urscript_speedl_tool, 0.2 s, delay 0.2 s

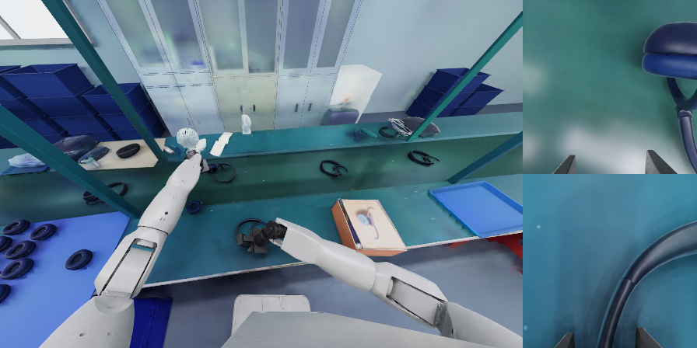R -62 757 192, -56 82 -8, -15 0 99, 31. L -367 644 576, -27 85 45, 88 3 48, 35. Base. Camera 775, 0 76 65, 100 1 0

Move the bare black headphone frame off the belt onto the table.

speedl(in_tool([0.007, 0.004, 0.001, -0.01, 0.00, -0.01]), a=5) # right
rq_move(158) # right
speedl(in_tool([0.000, 0.000, 0.000, 0.00, 0.00, 0.00]), a=5) # left
rq_move(154) # left
set_base([0.000, 0.000, 0.00])
